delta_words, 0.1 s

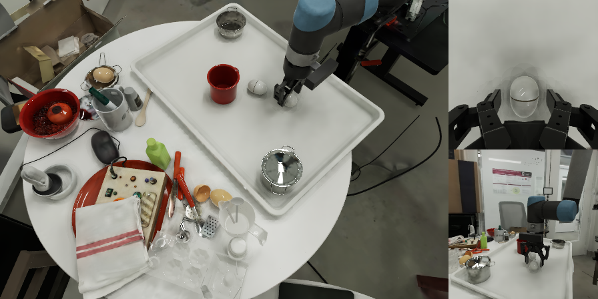R 181 698 531, 0 100 0, -73 0 -68, 60. Camera 739, -1 89 45, 100 1 0

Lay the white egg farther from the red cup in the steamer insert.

R right 1 down 1 near 1 close 40
